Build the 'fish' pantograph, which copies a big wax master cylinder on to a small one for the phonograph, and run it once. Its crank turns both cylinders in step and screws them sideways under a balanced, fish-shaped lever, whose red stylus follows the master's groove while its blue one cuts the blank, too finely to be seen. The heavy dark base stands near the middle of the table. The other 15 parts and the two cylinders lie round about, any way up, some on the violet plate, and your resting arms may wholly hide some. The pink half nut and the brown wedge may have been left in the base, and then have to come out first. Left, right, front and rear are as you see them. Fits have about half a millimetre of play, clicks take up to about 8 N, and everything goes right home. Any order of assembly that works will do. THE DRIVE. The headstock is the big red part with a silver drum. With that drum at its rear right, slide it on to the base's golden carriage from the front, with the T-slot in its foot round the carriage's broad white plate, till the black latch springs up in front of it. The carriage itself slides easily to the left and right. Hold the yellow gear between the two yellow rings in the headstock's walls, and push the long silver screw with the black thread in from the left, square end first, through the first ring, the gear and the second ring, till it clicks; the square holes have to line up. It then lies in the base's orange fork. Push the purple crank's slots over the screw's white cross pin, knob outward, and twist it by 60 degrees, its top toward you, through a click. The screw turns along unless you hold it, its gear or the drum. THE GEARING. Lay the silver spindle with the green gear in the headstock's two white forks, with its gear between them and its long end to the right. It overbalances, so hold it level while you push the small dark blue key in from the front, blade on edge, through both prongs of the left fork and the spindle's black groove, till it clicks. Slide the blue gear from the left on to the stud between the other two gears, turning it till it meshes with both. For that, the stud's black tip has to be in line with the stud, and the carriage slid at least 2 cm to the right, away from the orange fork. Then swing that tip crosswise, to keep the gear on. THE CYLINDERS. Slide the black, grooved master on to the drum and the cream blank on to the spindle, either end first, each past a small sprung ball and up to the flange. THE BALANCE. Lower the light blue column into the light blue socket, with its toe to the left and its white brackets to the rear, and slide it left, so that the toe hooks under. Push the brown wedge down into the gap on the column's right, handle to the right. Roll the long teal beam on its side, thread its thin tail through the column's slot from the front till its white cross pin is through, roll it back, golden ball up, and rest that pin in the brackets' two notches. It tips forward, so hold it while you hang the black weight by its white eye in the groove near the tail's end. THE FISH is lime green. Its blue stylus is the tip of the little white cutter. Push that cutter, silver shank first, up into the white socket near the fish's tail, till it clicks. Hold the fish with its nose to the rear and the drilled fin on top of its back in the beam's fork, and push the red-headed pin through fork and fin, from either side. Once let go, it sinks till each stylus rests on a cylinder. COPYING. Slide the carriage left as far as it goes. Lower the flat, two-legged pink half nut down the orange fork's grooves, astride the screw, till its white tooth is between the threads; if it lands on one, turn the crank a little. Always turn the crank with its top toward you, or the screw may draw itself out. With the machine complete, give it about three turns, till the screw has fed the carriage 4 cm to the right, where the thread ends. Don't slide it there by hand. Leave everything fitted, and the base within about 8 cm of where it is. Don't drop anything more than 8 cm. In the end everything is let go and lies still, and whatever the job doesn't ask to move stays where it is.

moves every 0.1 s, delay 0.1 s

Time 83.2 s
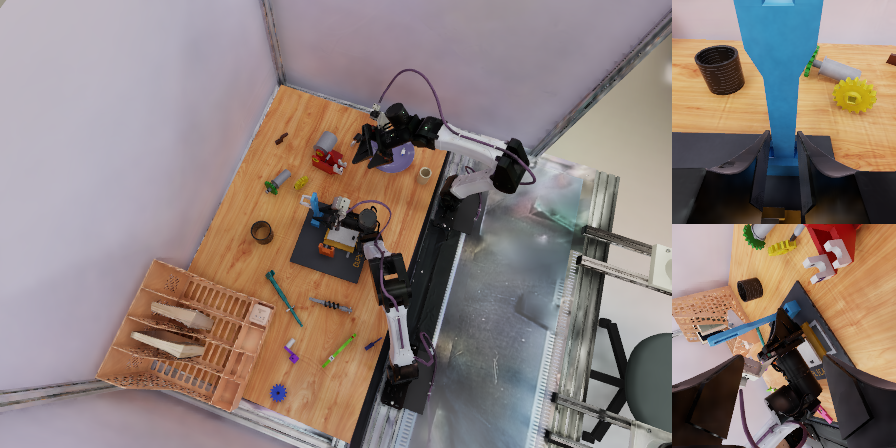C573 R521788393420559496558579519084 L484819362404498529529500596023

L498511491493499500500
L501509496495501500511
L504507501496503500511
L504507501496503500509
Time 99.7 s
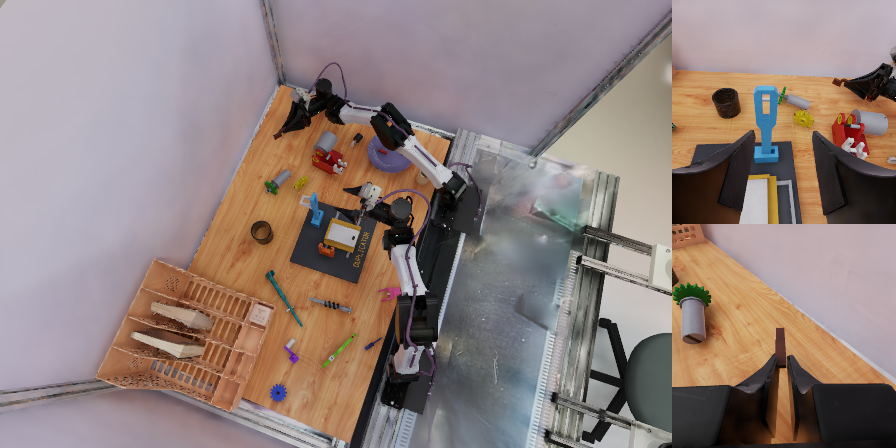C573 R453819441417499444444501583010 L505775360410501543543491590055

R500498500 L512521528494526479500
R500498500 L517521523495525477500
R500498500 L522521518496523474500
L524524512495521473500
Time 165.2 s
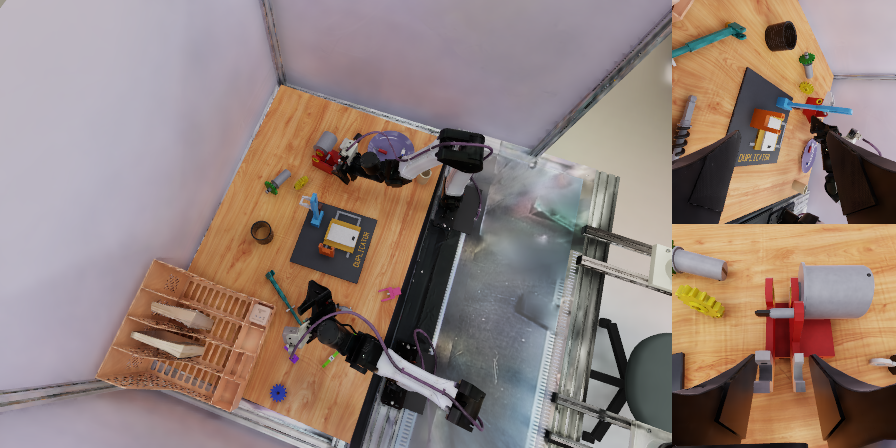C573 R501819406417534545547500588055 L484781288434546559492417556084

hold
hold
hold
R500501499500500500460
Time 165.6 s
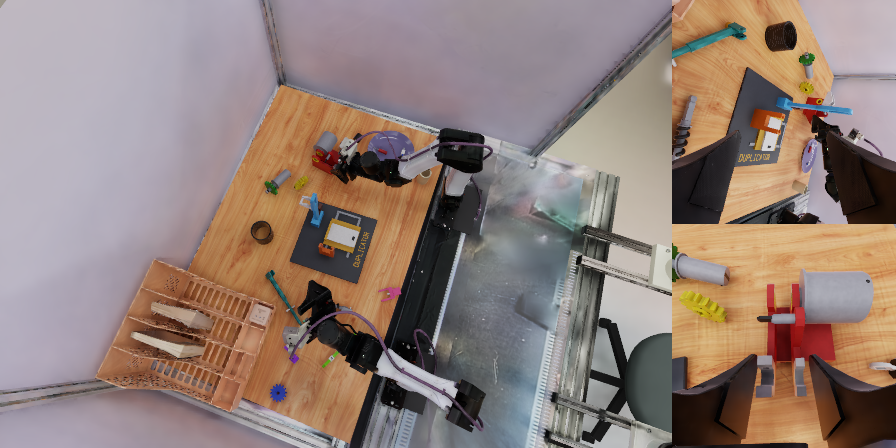C573 R501818406417533545547500588055 L484781288433546559492417556084

R500501499500500499460
R500501499500500500460
R500501499500500499460
R500501499500500499460
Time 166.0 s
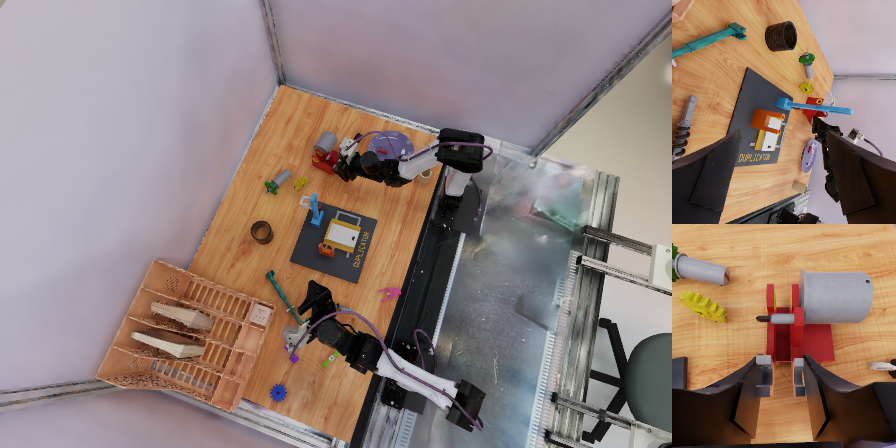C573 R501818406417533545547500588040 L484781288433546559492417556084

R501501500500500499460
R501494500
R501487500
R501474500
R503462500
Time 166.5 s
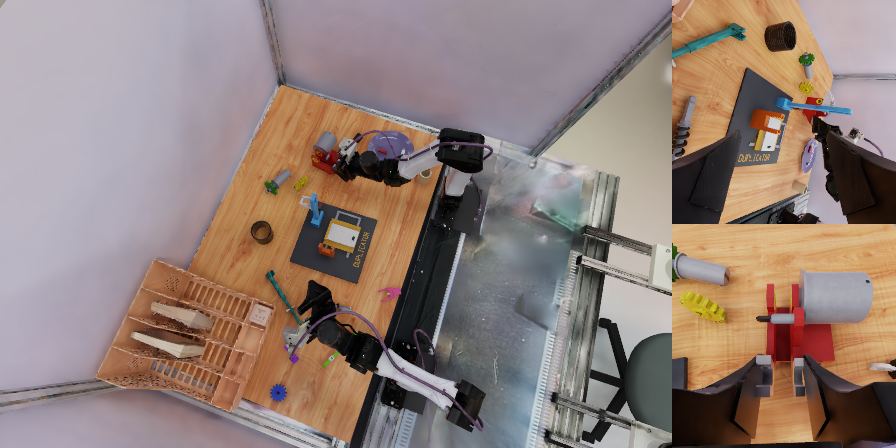C573 R500818407418535545547499588040 L484781288433546559492417556084

R502464500
R499468500500500504490
R498478500501500505490
R498486500500500504490
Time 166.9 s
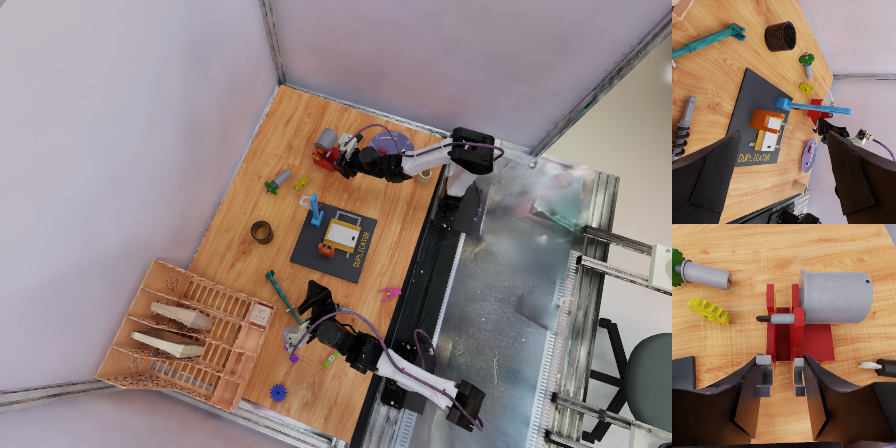C573 R501812406419538544547498588040 L484781288433546559492417556084

R497484500501500505490
R496482501501500506490
R496482500501500507490
R496483500501500506490
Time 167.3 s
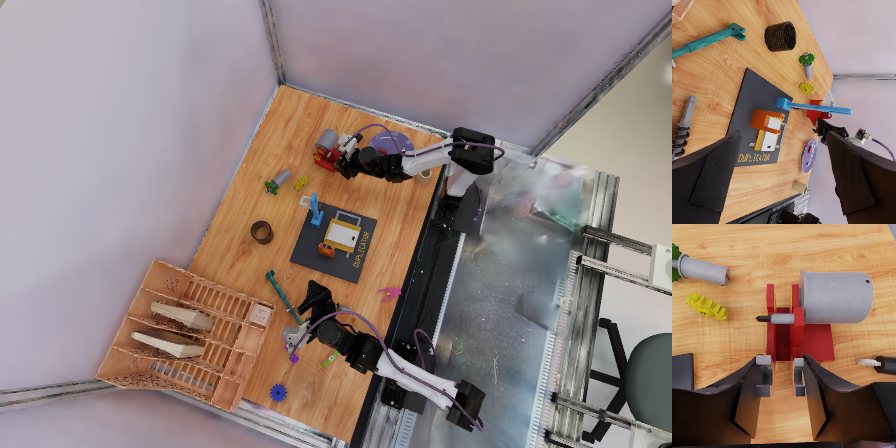C573 R502813406419539544547498588040 L484781288433546559492417556084

R496487500501500505490
R496492501500500504490
R497495501
R498497501
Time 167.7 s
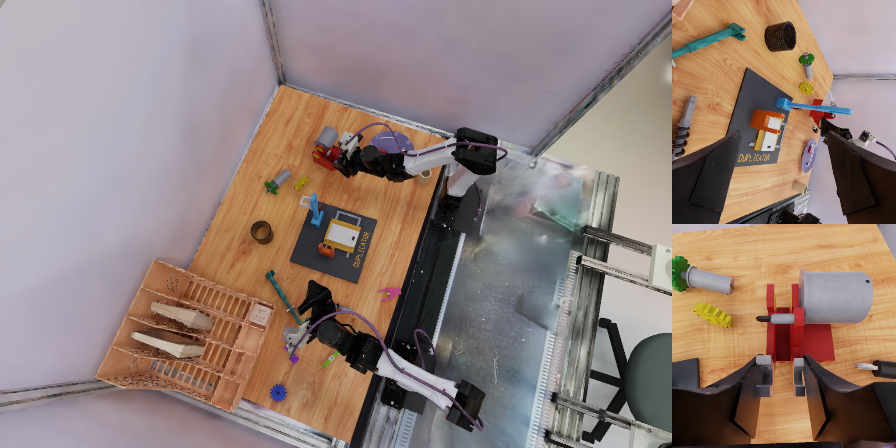C573 R501809406418535545547499588040 L484781288433546559492417556084

R498498500
hold
hold
hold
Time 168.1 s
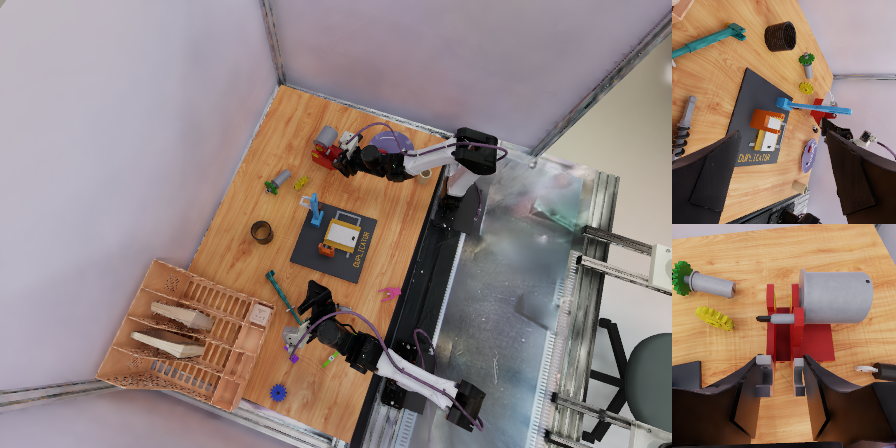C573 R501809406417534545547500588040 L484781288433546559492417556084

hold
R507495508500504493490
R515489518501509486490
R529478518501512479490
R546474518501515474490
R548483500499512476490
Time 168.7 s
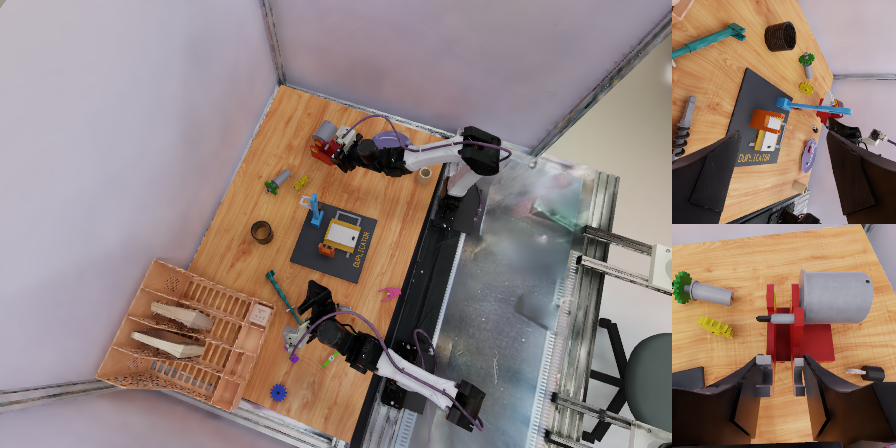C573 R501800408421538548550497586040 L484781288433546559492417556084

R543496482497508478490
R535509468496504480490
R527518472496502482490
R524514472497501487490
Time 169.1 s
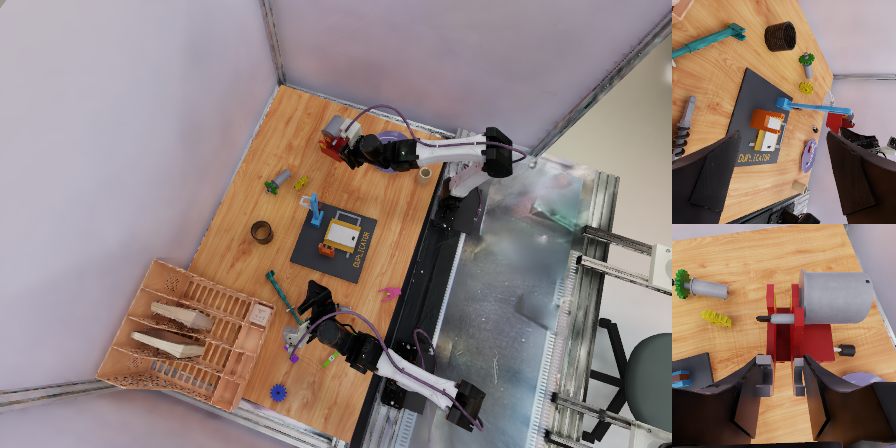C573 R507791403427546550553494584040 L484781288433546559492417556084

R522506473497502492490
R520498466497501495490
R516497472498500497490
R517496473498500497490
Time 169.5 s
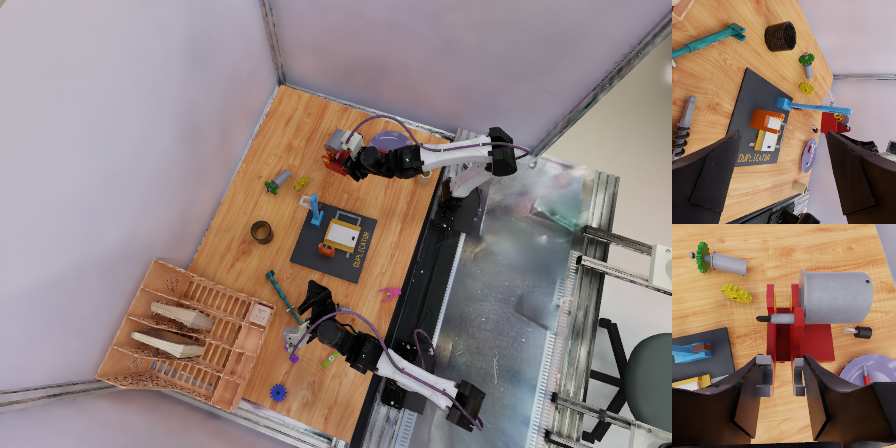C573 R510790392426551544549496587040 L484781288433546559492417556084

R521498476498501496490
R523497470498501496490
R520499476499501496490
R522498477498501496490
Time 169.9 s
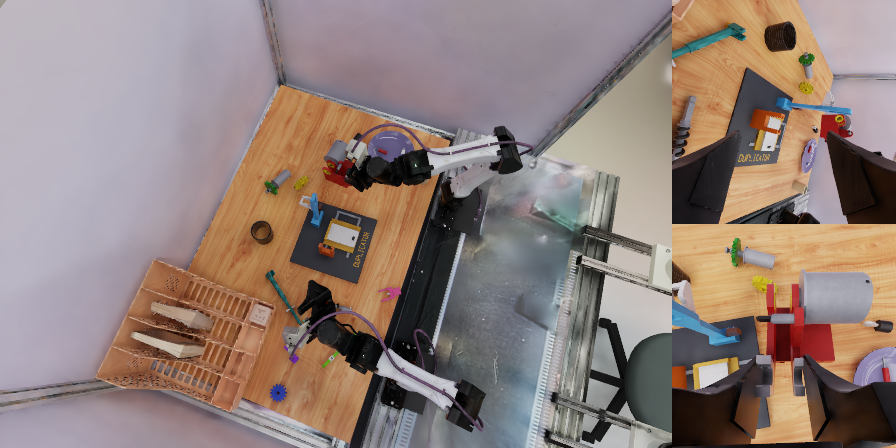C573 R512786380422550537544502590040 L484781288433546559492417556084

R525499479499501496490
R528497474499500496490
R525499480500500496490
R526498482499501496490
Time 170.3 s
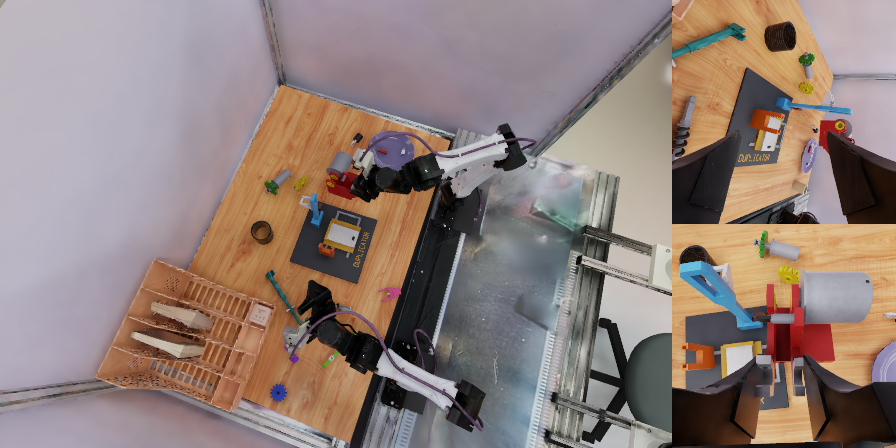C573 R515782369418550529538509592040 L484781288433546559492417556084

R528499484499501496490
R532498479499500496490
R528500484500500496490
R529499487500500496490
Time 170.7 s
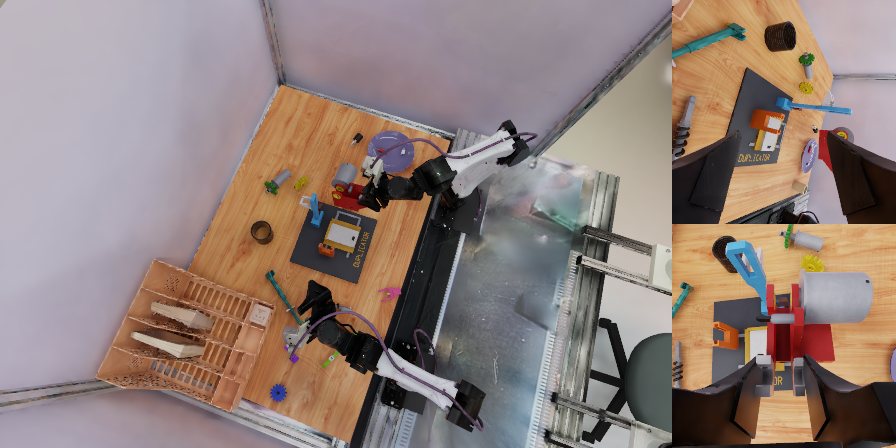C573 R521778359416550520531516594040 L484781288433546559492417556084

R531500490501501496490
R537498486500500496490
R531500490501500497490
R532500494501500497490
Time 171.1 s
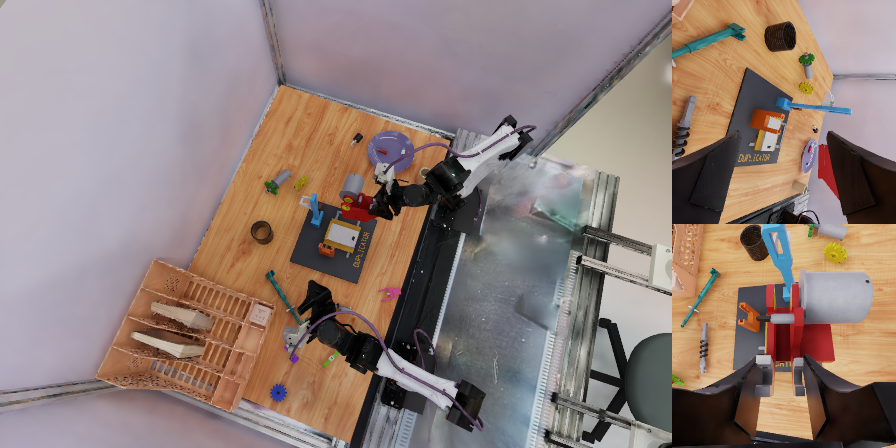C573 R529773350413549511524523594040 L484781288433546559492417556084

R534502497501501497490
R539501493501499497490
R532502496502500497490
R524513495505503496490
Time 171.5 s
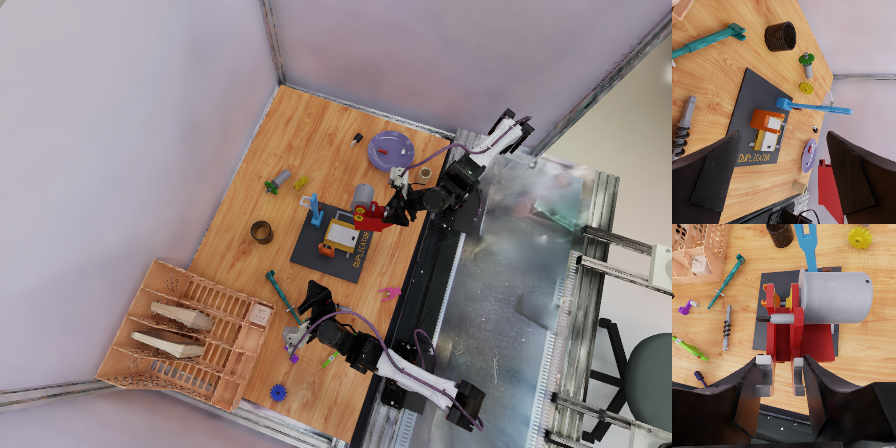C573 R538769342412548500516531594040 L484781288433546559492417556084

R519526493508506496490
R517535489511507496490
R511544487514508496490
R501552495517512497490
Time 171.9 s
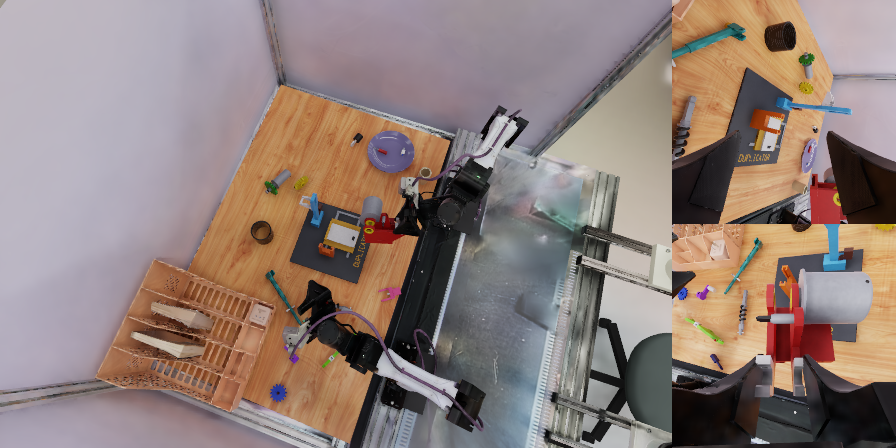C573 R544770333413548494513534593040 L484781288433546559492417556084

R494559502521515498490
R495550509520513499490
R497548508519511502490
R498546508519510505490
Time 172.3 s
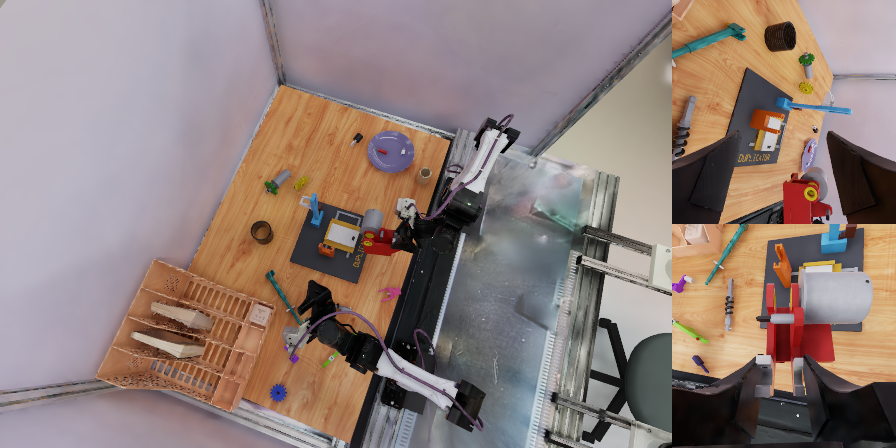C573 R544783327415552504520526594040 L484781288433546559492417556084

R498552508522511507490
R499545511521509506490
R500541515521508507490
R501533519520507509490
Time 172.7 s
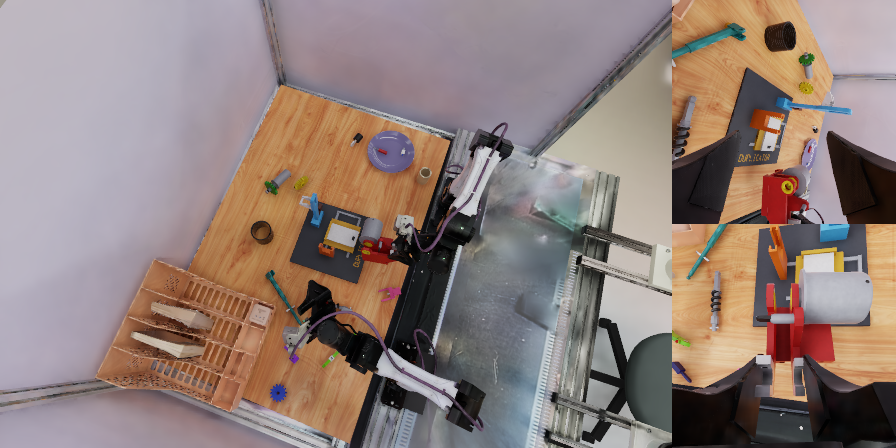C573 R544795322414550511524520595040 L484781288433546559492417556084

R501532520521507510490
R502533521522506509490
R502524524520505507490
R501518526519504508490
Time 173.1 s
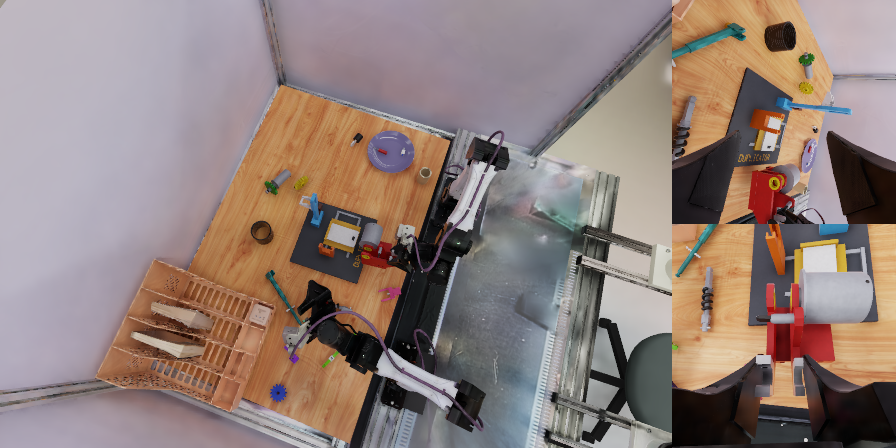C573 R544803319413547516527517595040 L484781288433546559492417556084

R501515527520503508490
R502517528521503508490
R503519528522503507490
R503518528522503507490
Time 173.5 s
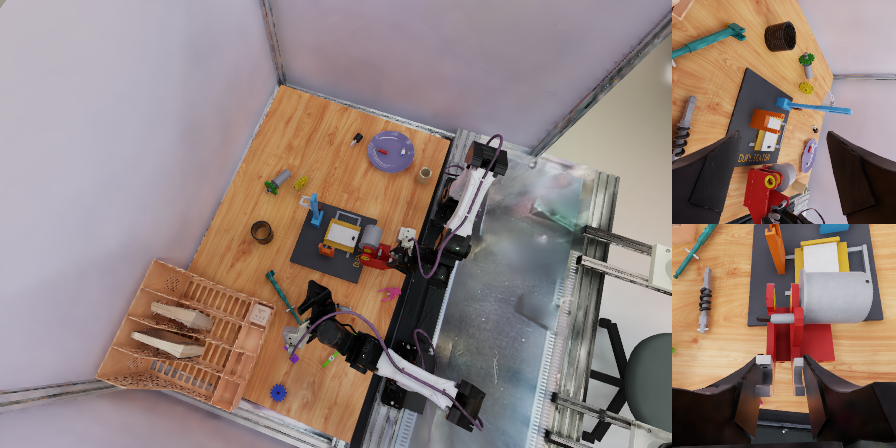C573 R544806319412544517527517595040 L484781288433546559492417556084

R503516529522503507490
R503515529522502507490
R503512530522502507490
R503509531521502506490
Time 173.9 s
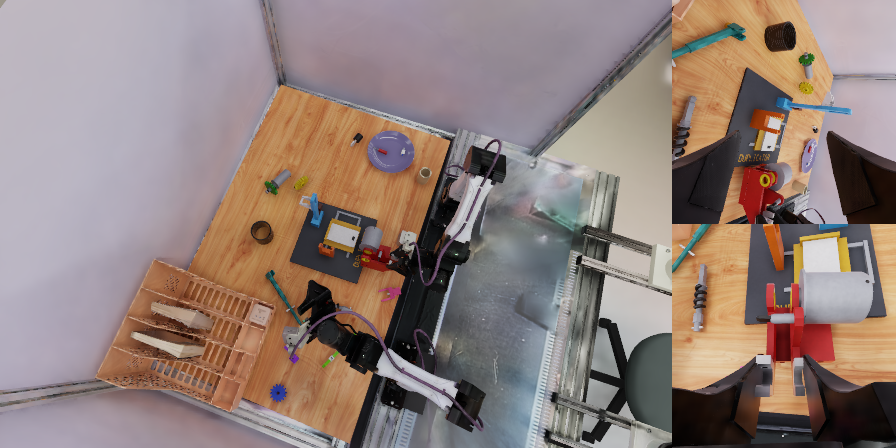C573 R544809318411542519528516595040 L484781288433546559492417556084

R502506531521502506490
R502505531521502506490
R502505531521501505490
R502506531522501505490
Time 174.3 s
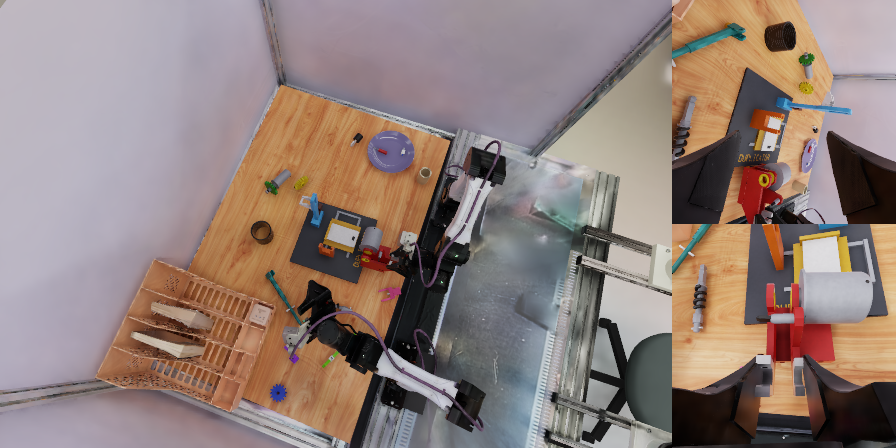C573 R544810318411541520528516595040 L484781288433546559492417556084

R502504530520501504490
R501499524517501504490
R500495518513501504490
R500494514510500503490
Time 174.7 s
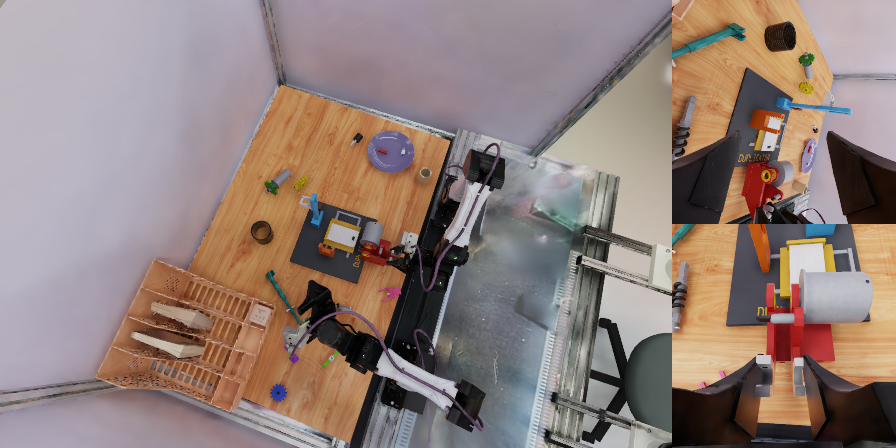C573 R545812323410537524528507596040 L484781288433546559492417556084

R500496510507500502490
R500498506504500501490
R500499503
hold
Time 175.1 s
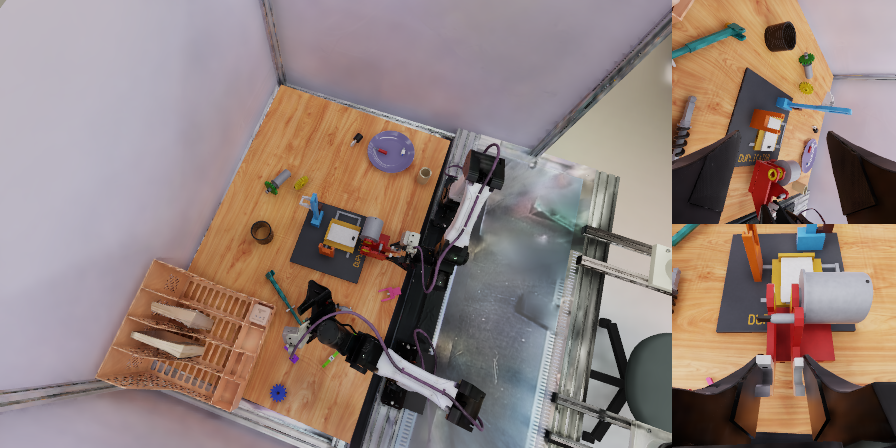C573 R544811325409532527529501596040 L484781288433546559492417556084

hold
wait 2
R497502500
R494503501
R491504501
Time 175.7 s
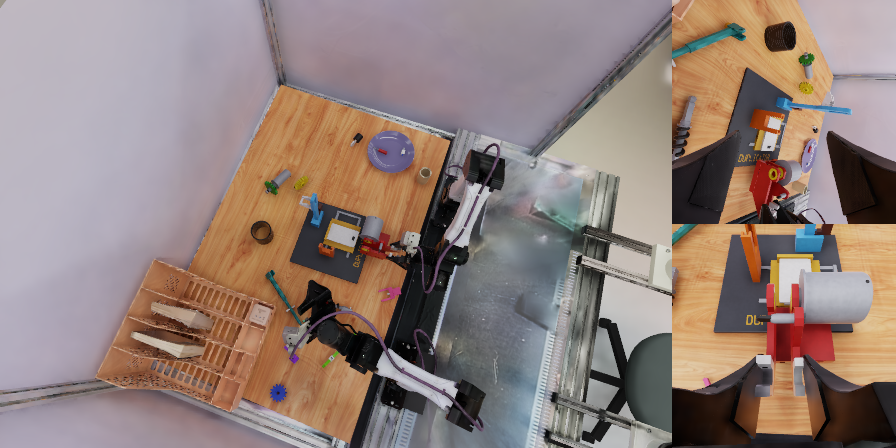C573 R545811326409532527528499596040 L484781288433546559492417556084

R490503499
R489500499496501500490
R488499498495501500490
R488499498495501500490
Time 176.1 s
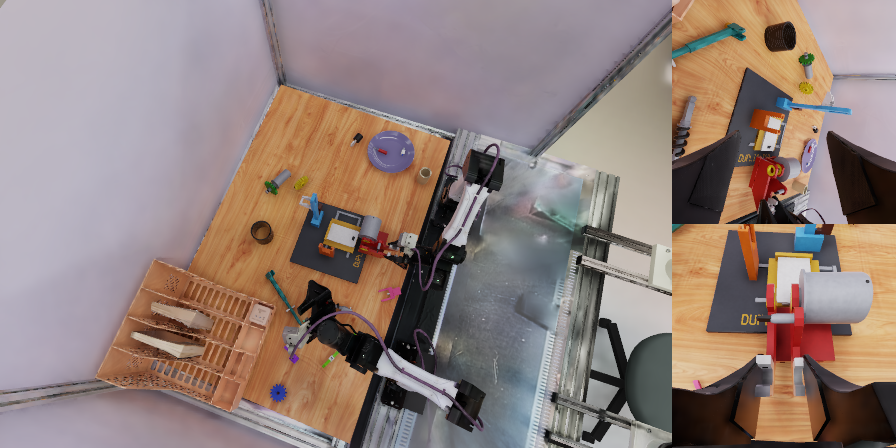C573 R543813327409532527527495596040 L484781288433546559492417556084

R489500498495501500490
R492500497495501500490
R494499496494501500490
R496498495494501500490
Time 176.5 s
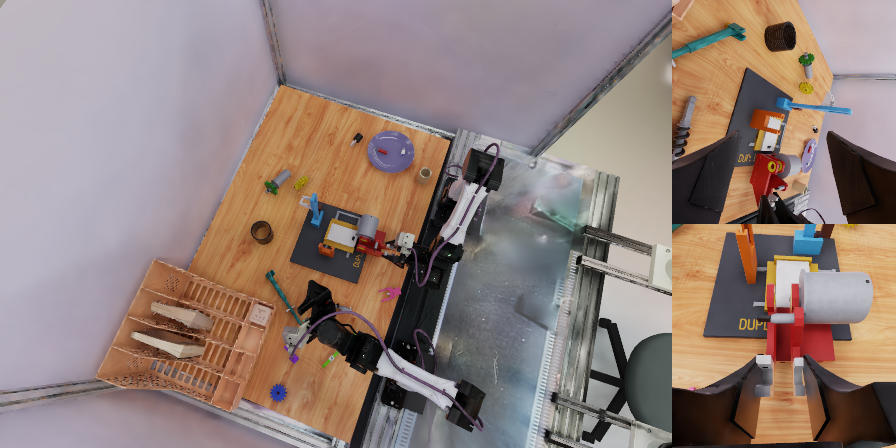C573 R541814328409531528527495596040 L484781288433546559492417556084

R496498496495501499490
R496498497495501499490
R496499497495501499490
R497498496495501499490
R498499495495500499490
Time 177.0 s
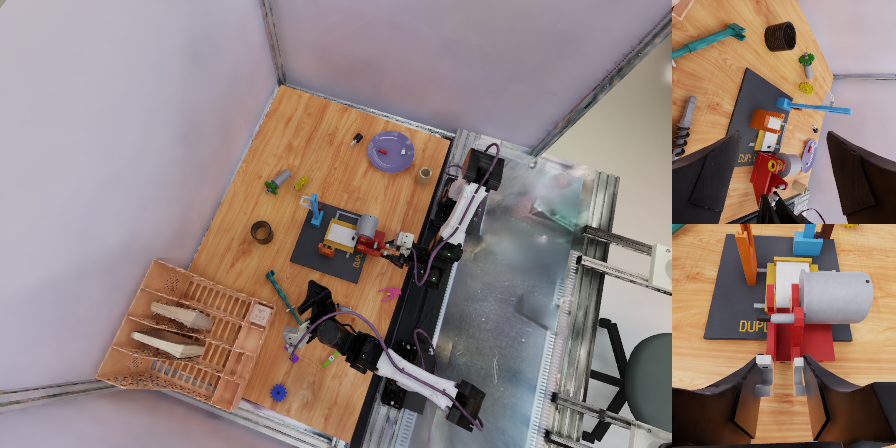C573 R541814328409531528528496596040 L484781288433546559492417556084

R499499495496499499490
R500499495496499499490
R500500497
R501502498
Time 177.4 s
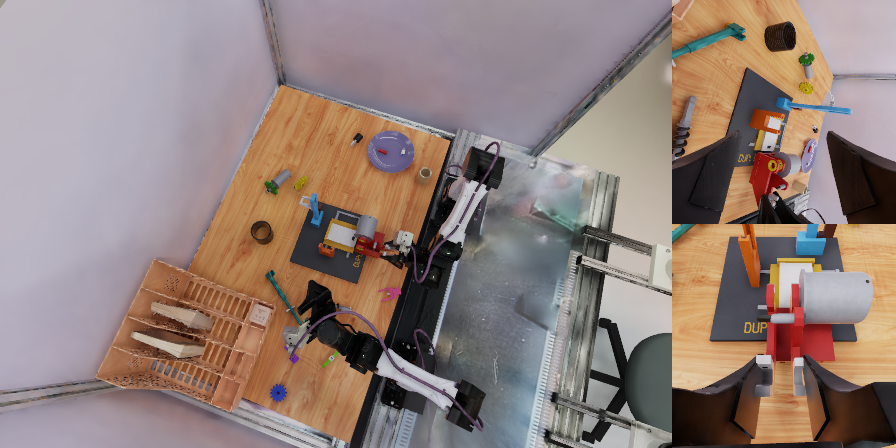C573 R540813327409532527528499596040 L484781288433546559492417556084

R501502499
hold
hold
hold
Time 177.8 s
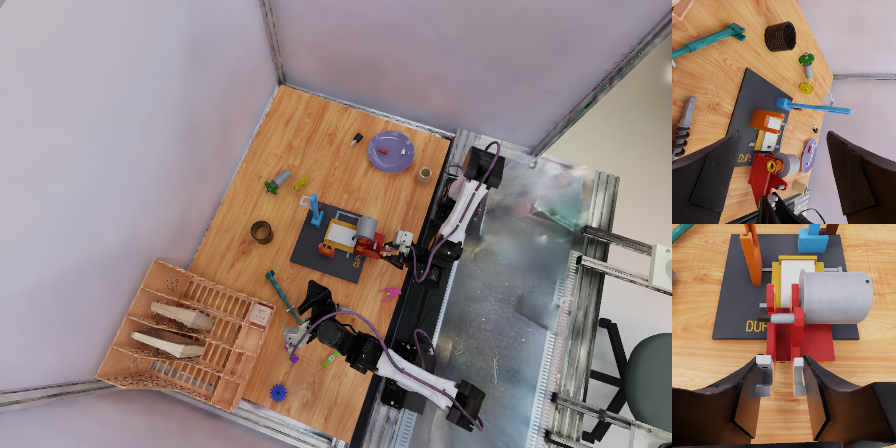C573 R540813327409533526528500596040 L484781288433546559492417556084

hold
R498501501
R497501502
R496501502
R495501503500501500490
R495501503
R495502504
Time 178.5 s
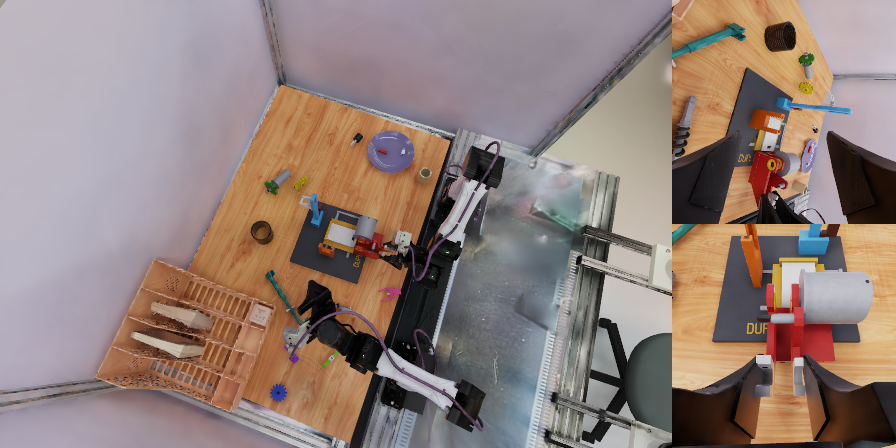C573 R539813327409533527528500596040 L484781288433546559492417556084

R496503503
R497504502
R497504503
R498504504
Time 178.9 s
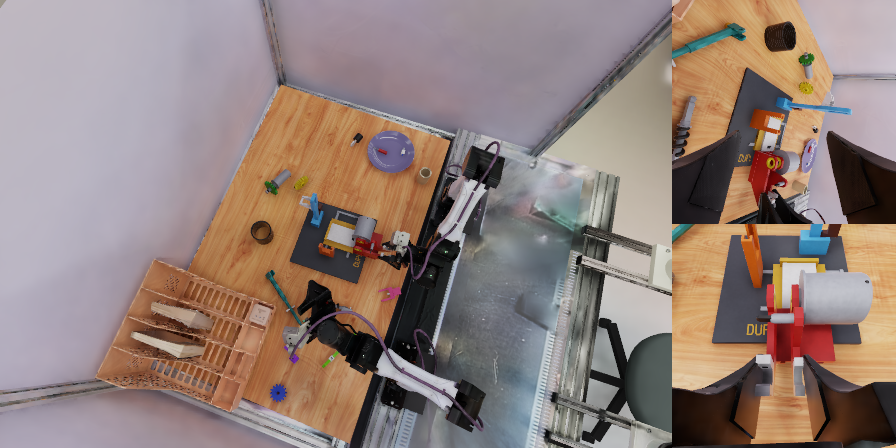C573 R538813326410534526528499596040 L484781288433546559492417556084

R498505505
R498505505
R497504505
R495504504
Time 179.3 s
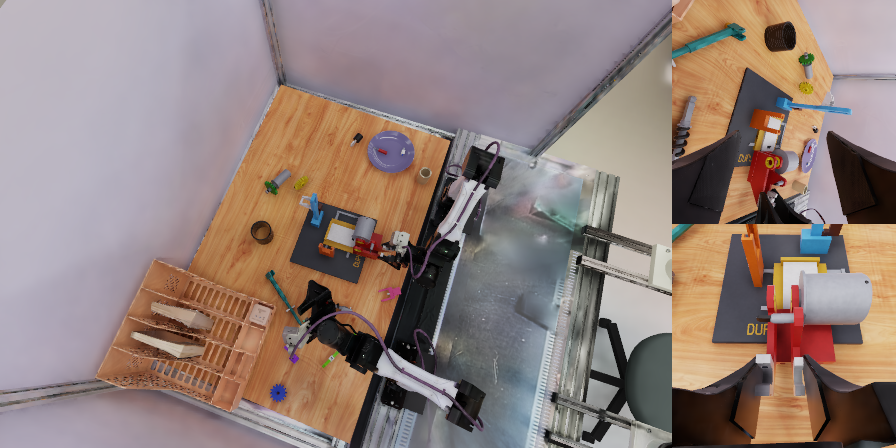C573 R538814326409534526527500596040 L484781288433546559492417556084

R494503506
R492502507
R491502508498503501490
R490502508498503502490
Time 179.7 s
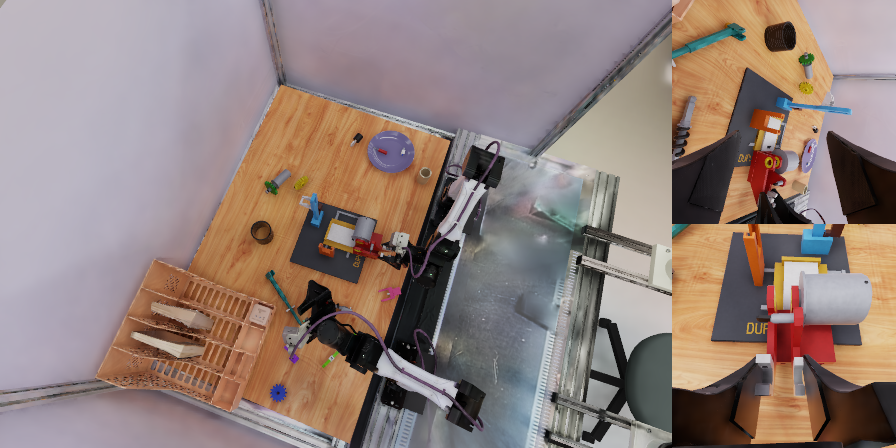C573 R538814326409534525526498597040 L484781288433546559492417556084

R489503508498504502490
R488503508498504502490
R489504508498504502490
R490504508497504502490
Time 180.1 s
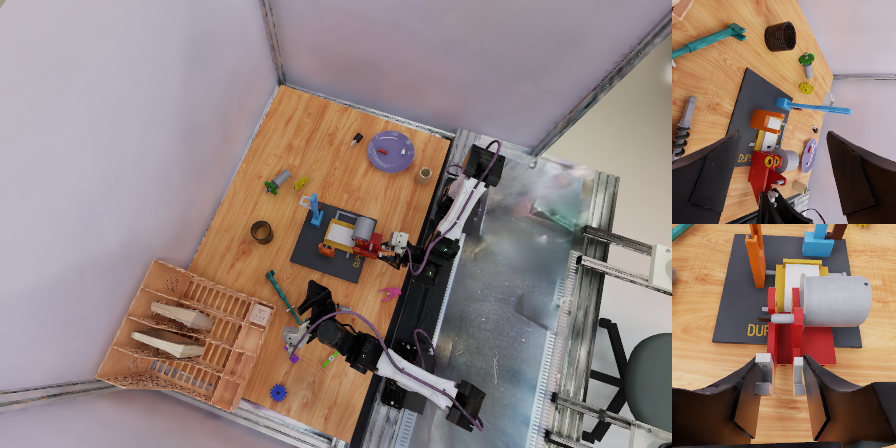C573 R537813326409534524525498597040 L484781288433546559492417556084

R491505508497504502490
R491505508497504502490
R491505508497505502490
R491505508497505501490
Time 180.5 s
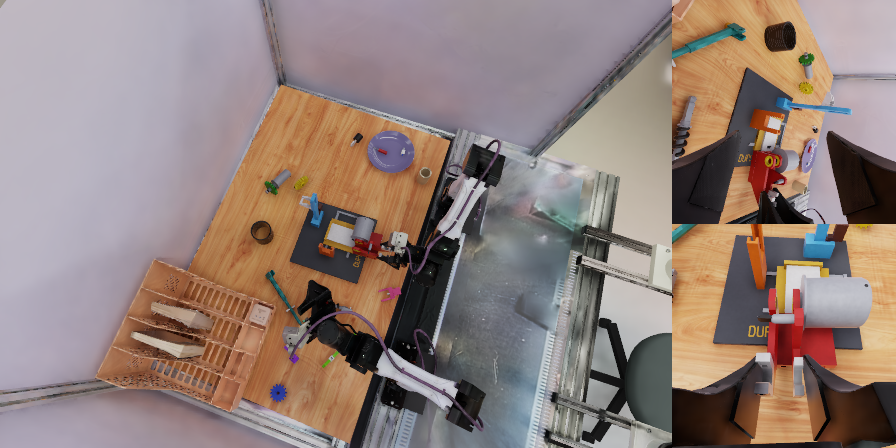C573 R537813326409534524525497597040 L484781288433546559492417556084

R491505508497505502490
R491505508497505501490
R491505508497505501490
R491505508497505501490
R491505508497505501490
R491505508497505502490
R491505508497505501490
R491505509497505501490
R491505508497505501490
R495505507497504503490
R498505506498504505490
R501505505498504506490
R504505505498504508490
R504505505498503507490
R506505503500502507490
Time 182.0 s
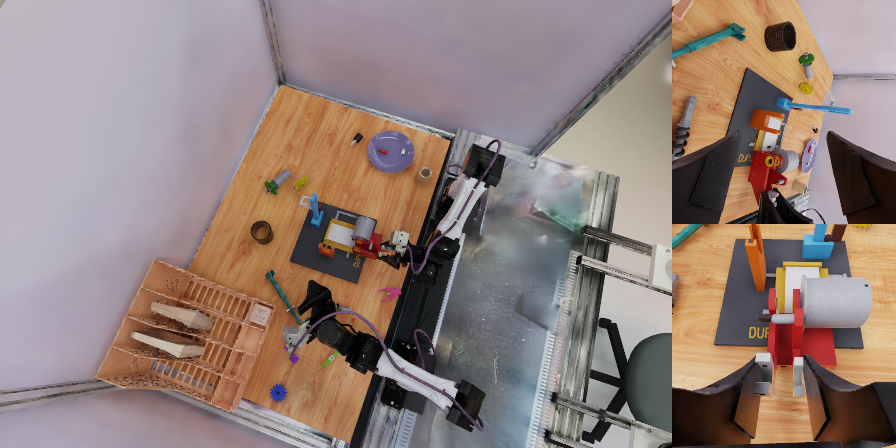C573 R537813326408532525526501597040 L484781288433546559492417556084

R507505503501502507490
R507505503502502506490
R506501504503501506490
R504497507504502505490
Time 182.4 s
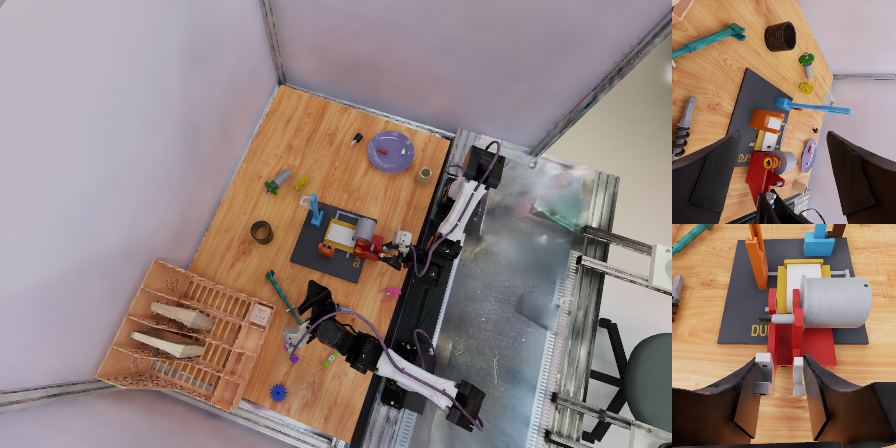C573 R539814326408530524526504596040 L484781288433546559492417556084

R502496508504502505490
R502496507504502505490
R501495505503501505490
R501495505503501505490
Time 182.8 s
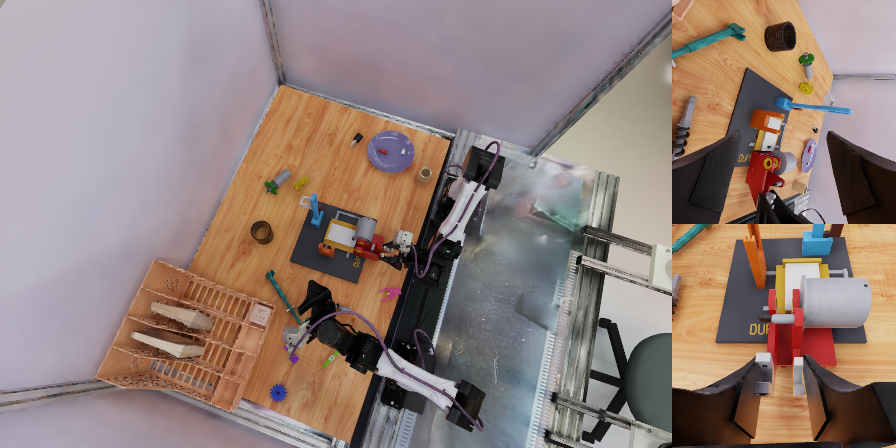C573 R539814326408530525527503596040 L484781288433546559492417556084

R501496505503501505490
R501496505503501505490
R501496504503501505490
R501497503502501503490
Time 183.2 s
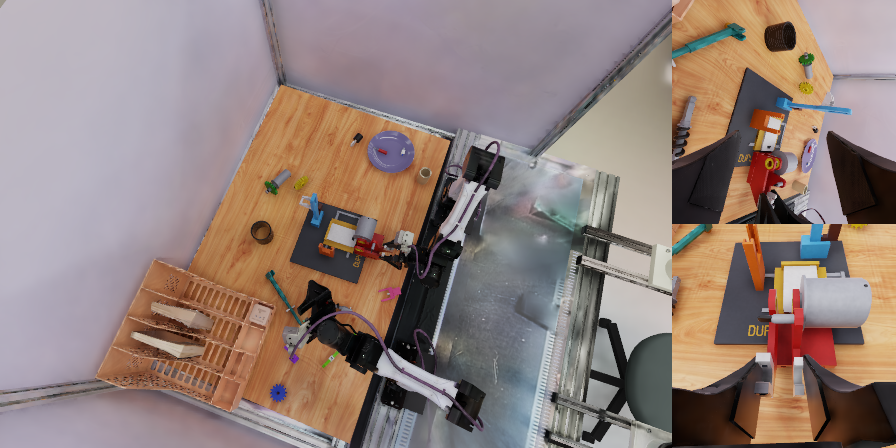C573 R539814327407528525527502596040 L484781288433546559492417556084

R500498502
hold
hold
hold
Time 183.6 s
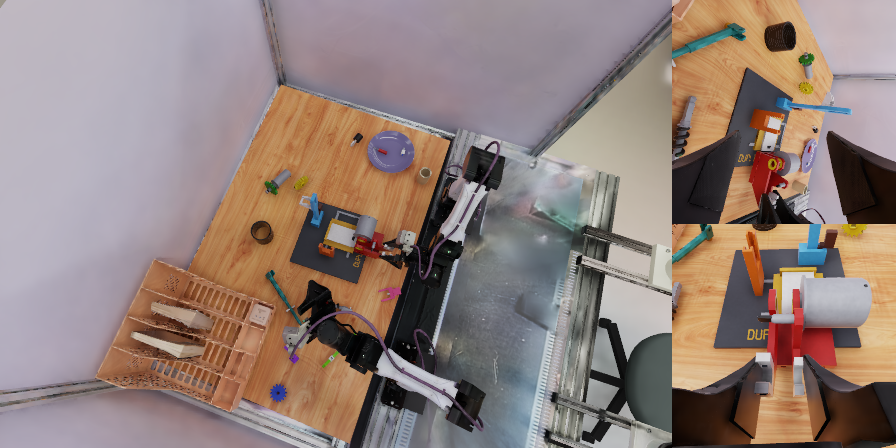C573 R539813327407525526528502596040 L484781288433546559492417556084

hold
hold
hold
hold
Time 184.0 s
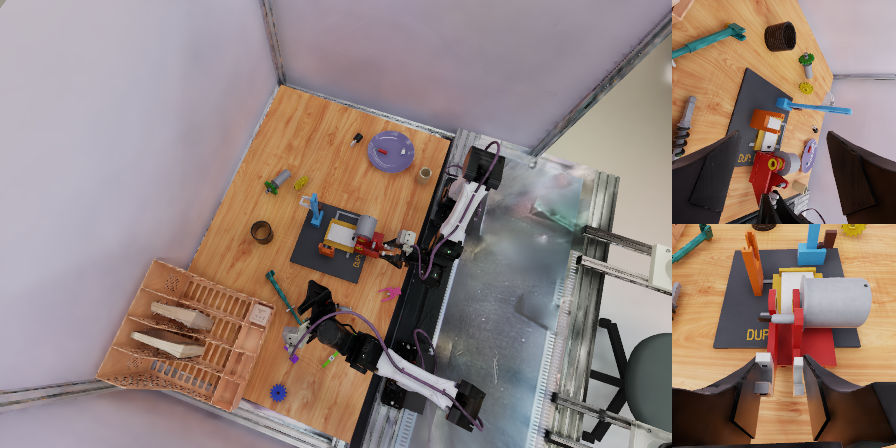C573 R539813327407525526528502596040 L484781288433546559492417556084

hold
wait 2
R499501499
R497501499500499500490
R496501499
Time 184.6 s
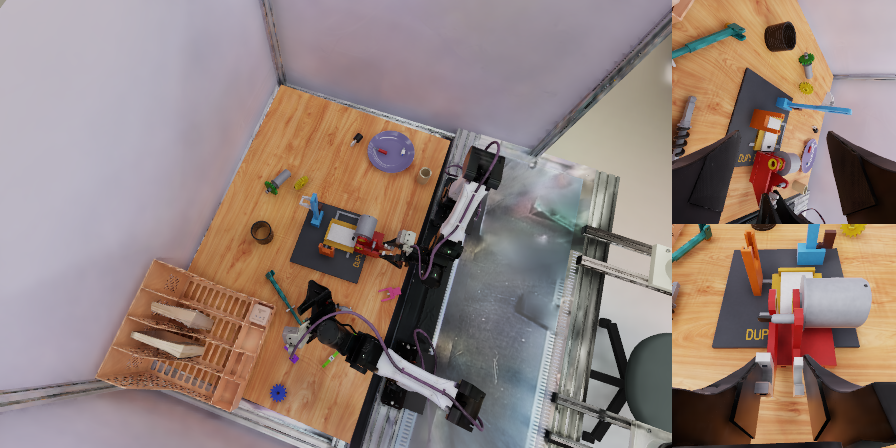C573 R539813328407525526528502596040 L484781288433546559492417556084

R496501499
R496500498
R495499497
R495500498
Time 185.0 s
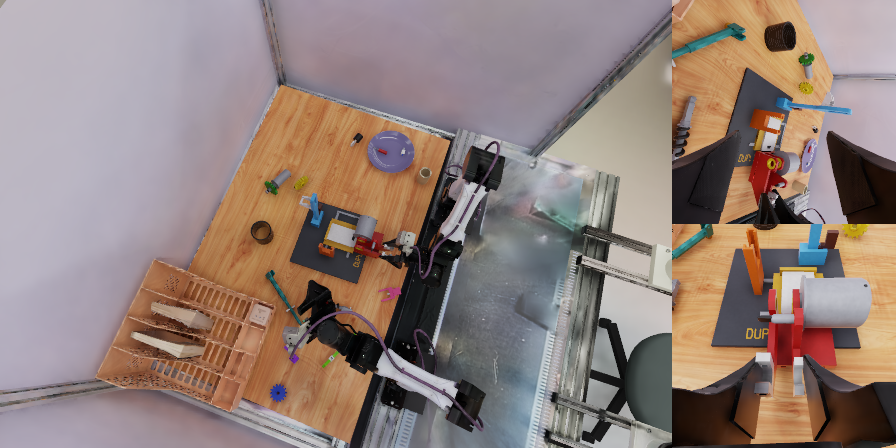C573 R539813327406524525526501596040 L484781288433546559492417556084

R496501498
R497502500
R497503501
R498504502
